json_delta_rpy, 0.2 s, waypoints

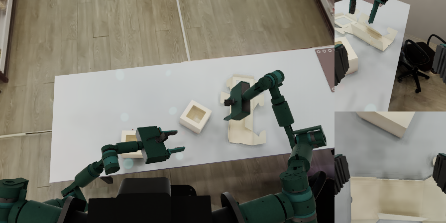R 468 -345 166, 3 30 -95, 99 -12 -1, 80. L 292 -95 266, 21 -91 -36, -91 -31 27, 80. Camera -43 -43 1385, 39 -1 -92, -2 -100 0

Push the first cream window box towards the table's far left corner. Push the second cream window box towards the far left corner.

{"right": {"position": {"x": 0.0, "y": 0.0, "z": 0.1}, "rotation": {"roll": -0.1, "pitch": 0.0, "yaw": 0.0}}, "left": {"position": {"x": -73.0, "y": -47.5, "z": -5.0}, "rotation": {"roll": 11.5, "pitch": -5.6, "yaw": -19.6}}}
